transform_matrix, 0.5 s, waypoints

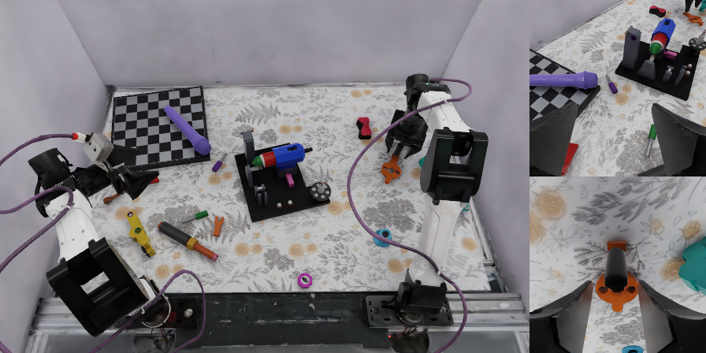R 451 -357 53, 18 -8 -98, -42 -91 0, 47. L 300 323 236, 65 -75 -9, -75 -66 1, 80. Camera -181 24 963, 51 2 -86, 0 -100 -2
right matrix: 0.890 -0.416 0.184 0.451 -0.409 -0.909 -0.079 -0.357 0.201 -0.005 -0.980 0.053; gripper: 0.047
left matrix: 0.068 -0.753 0.655 0.300 -0.060 -0.658 -0.750 0.323 0.996 0.012 -0.090 0.236; gripper: 0.080

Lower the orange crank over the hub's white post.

right matrix: 0.891 -0.416 0.182 0.455 -0.408 -0.910 -0.077 -0.360 0.198 -0.006 -0.980 0.023; gripper: 0.046
left matrix: 0.067 -0.753 0.654 0.299 -0.059 -0.657 -0.751 0.322 0.996 0.012 -0.088 0.236
